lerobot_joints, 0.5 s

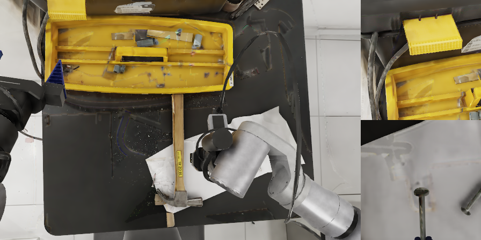R joints -30 -40 46 -110 -45 94 -33, 242 -165 63, -3 1 -100, 2 -100 -1, 6. L joints -9 8 7 -138 14 83 91, 444 214 286, 82 -13 -56, -14 -99 2, 103. Camera 302 4 847, 6 -11 -99, 0 -99 11
{"right_j1.pos": -30.0, "right_j2.pos": -40.1, "right_j3.pos": 46.1, "right_j4.pos": -110.5, "right_j5.pos": -45.1, "right_j6.pos": 94.0, "right_j7.pos": -33.2, "right_grip.pos": 6, "left_j1.pos": -9.1, "left_j2.pos": 7.9, "left_j3.pos": 6.9, "left_j4.pos": -137.6, "left_j5.pos": 14.2, "left_j6.pos": 83.3, "left_j7.pos": 91.2, "left_grip.pos": 100}

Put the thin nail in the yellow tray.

{"right_j1.pos": -36.0, "right_j2.pos": -33.3, "right_j3.pos": 33.5, "right_j4.pos": -94.5, "right_j5.pos": -45.0, "right_j6.pos": 91.0, "right_j7.pos": -5.2, "right_grip.pos": 0, "left_j1.pos": -9.1, "left_j2.pos": 7.9, "left_j3.pos": 6.9, "left_j4.pos": -137.6, "left_j5.pos": 14.2, "left_j6.pos": 83.3, "left_j7.pos": 91.2, "left_grip.pos": 100}
